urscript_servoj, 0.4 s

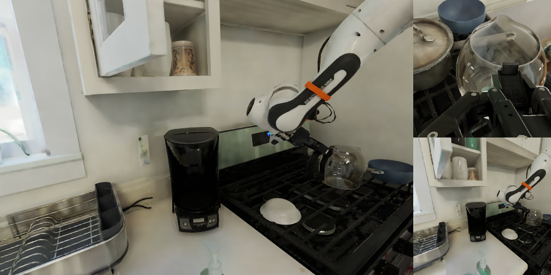R joints 14 16 0 -114 -40 86 -35, 457 -70 221, -40 -75 -53, -89 46 1, 29. Camera 60 682 465, 84 -49 -23, -51 -86 -4
servoj([0.2425, 0.2728, -0.0057, -1.9852, -0.6916, 1.4951, -0.6185])
rq_move(172)

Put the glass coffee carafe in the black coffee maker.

servoj([0.3133, 0.1925, 0.0870, -2.0940, -0.7717, 1.5430, -0.6365])
rq_move(255)
